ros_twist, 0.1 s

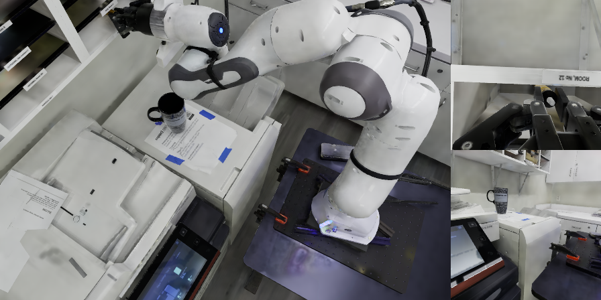R 772 -75 416, 95 -6 -31, 6 100 0, 20. Camera 199 413 1020, 19 -38 -90, -89 -45 0

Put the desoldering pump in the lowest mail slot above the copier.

twist: {linear: {x: -0.001, y: -0.005, z: -0.002}, angular: {x: 0.00, y: 0.00, z: 0.00}}
gripper: {position: 0.000}
